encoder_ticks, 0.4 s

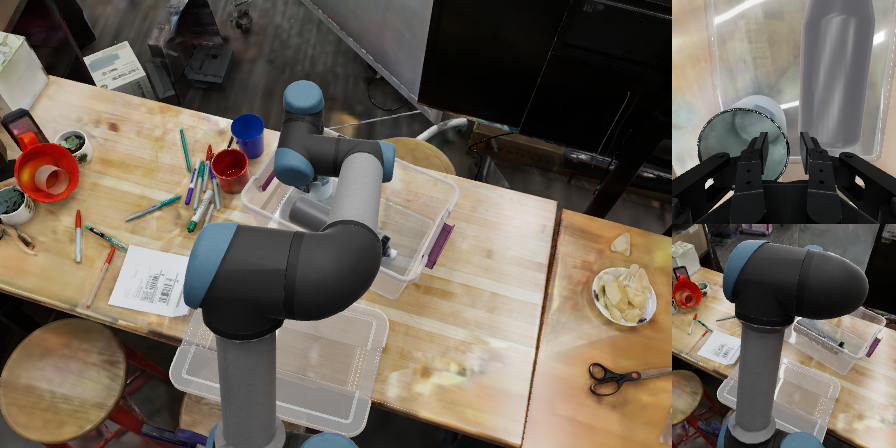R joints -172 -63 95 -121 -90 111, 600 216 94, 0 0 -100, -97 23 0, 30. Camera -116 -39 1270, 46 12 -88, 26 -97 0
87,1328,3127,668,1024,3308,30

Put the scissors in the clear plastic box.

87,1315,3117,688,1024,3309,30
